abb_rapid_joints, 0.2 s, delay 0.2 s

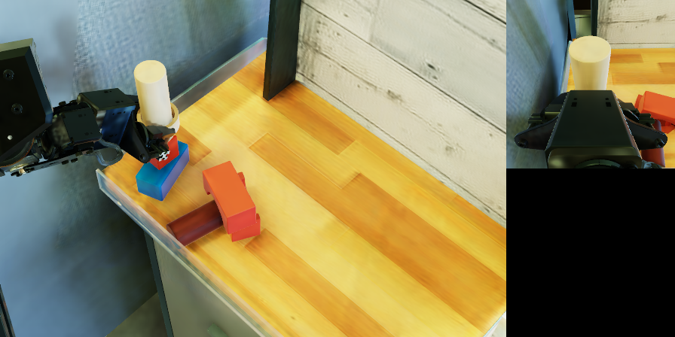R joints 64 32 25 83 -48 -36, 274 285 84, 85 5 -53, 5 -100 -1, 40. Camera 23 -139 670, 39 44 -81, 74 -67 0
MoveAbsJ [63.6,32.5,24.7,83.4,-48.3,-36.3], vmax, fine, tool0;
g_MoveTo 39.6;

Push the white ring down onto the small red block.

MoveAbsJ [63.6,31.6,25.2,83.7,-48.4,-37.0], vmax, fine, tool0;
g_MoveTo 0.0;
